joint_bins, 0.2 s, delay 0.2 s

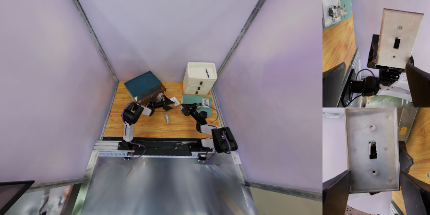R joints 9 74 12 63 -27 86, 304 -149 183, 81 58 0, 4 -6 -100, 70. L joints -32 118 55 59 41 -88, 340 -68 149, 30 -95 -5, 3 -5 100, 85. Camera -158 25 954, 50 1 -86, 2 -100 0

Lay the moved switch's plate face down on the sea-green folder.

114 131 152 84 125 91 167 131 110 142 73 127 151 255
